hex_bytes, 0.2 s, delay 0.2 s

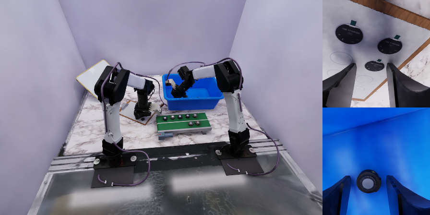R 108 685 803, -56 82 8, 18 2 98, 46. L -138 694 668, -1 100 1, -8 1 -100, 40. Camera 710, 0 68 73, 100 0 0

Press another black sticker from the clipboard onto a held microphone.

7F27FC80C81880B80BD6080080080080D7FB800C1D
